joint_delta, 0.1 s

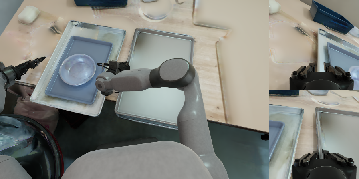R joints 29 83 -94 76 139 18 75, 668 -72 34, 70 -37 -61, -35 -92 16, 14. L joints -15 -44 77 -28 -105 17 49, 742 426 69, 73 -53 -44, -31 -82 47, 26. Camera 101 -40 926, 39 -5 -92, -13 -99 0

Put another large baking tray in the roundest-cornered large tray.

R500498498504497501498513 L500500500500500500500499
